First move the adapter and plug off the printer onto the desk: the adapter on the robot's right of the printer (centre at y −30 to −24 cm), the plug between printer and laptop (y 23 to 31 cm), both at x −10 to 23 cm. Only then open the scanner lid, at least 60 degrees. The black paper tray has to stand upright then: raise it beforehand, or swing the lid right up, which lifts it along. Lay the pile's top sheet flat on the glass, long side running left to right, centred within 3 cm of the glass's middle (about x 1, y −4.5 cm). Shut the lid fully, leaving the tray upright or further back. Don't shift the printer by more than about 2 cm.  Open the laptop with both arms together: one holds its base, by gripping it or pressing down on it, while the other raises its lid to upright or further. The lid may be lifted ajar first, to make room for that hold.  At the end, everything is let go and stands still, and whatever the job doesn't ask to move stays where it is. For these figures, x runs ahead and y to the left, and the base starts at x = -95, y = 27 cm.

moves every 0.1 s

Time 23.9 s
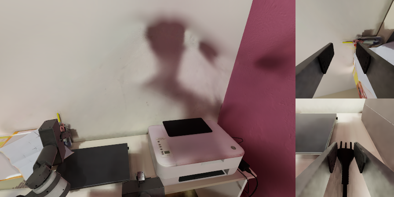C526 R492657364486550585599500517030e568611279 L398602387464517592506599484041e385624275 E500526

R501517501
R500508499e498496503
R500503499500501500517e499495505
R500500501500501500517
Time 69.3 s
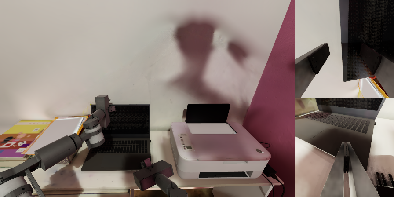C526 R494658379459549577588500547000e585613285 L442603439495527596502596473059e413588304 E500526

hold
hold
hold
R500495499 L500502490500500500504
R500489498 L501503480
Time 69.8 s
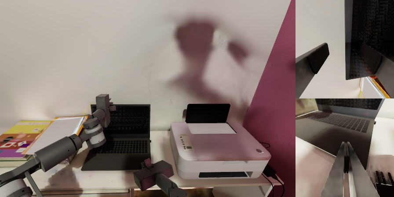C526 R495658378459550577589501546000e585613285 L443602436496525597501597475062e412592303 E500526

R501482489500500500516 L503505464500501499509
R501478481500500500516 L499510451500500500507
R500483477500500500525 L502511447500500500509
R502490478500500500519 L501510448499500500507e479530479
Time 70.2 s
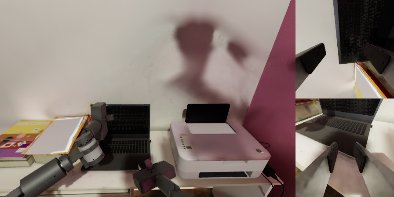C526 R495651370459550577589501546032e589614285 L444604416496525597502597475076e404608295 E500526

R502491478500500500523 L500508461499500499505e484519485
R502491478500500500519 L499507474
R501491478500500500523 L500503487
R501491478500500500519 L500502497
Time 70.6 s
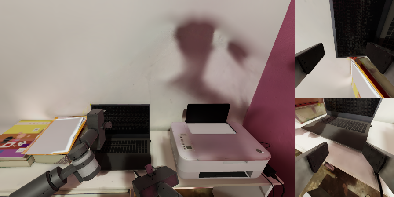C526 R495647360459550577589501547069e592617283 L444606406497526596503596474080e400613291 E500526

R501493483500500500512
R501496489500500500508
R500498495
hold
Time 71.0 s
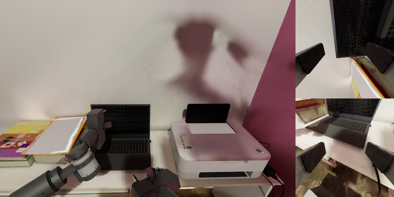C526 R496645356459550577589501546079e593618282 L444606406497526596503597474080e400613291 E500526

hold
hold
hold
hold
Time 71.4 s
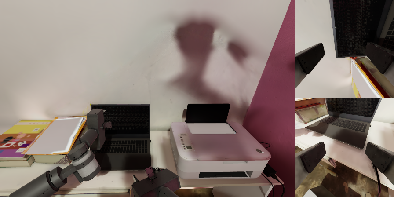C526 R496645356459550577589501546079e593618282 L444606406497526596503597474080e400613291 E500526

hold
hold
hold
hold
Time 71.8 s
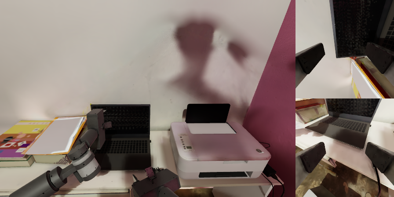C526 R496645356459550577589501546079e593618282 L444606406497526596503597474080e400613291 E500526

hold
hold
hold
hold
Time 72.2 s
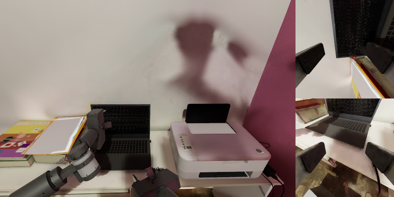C526 R496645356459550577589501546079e593618282 L444606406497526596503597474080e400613291 E500526

done
